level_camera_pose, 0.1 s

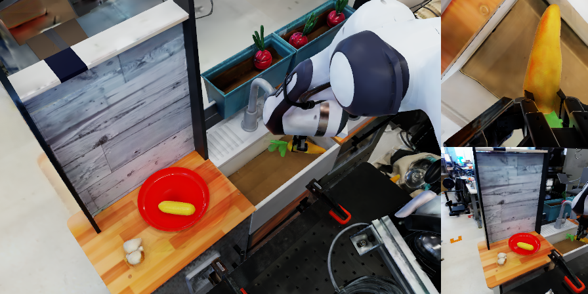R 218 957 664, -5 100 5, -12 5 -99, 26. Camera 1038, 0 83 57, 100 0 0
R555739416495600505488505401026

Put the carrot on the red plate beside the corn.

R555739416495600505488504401000
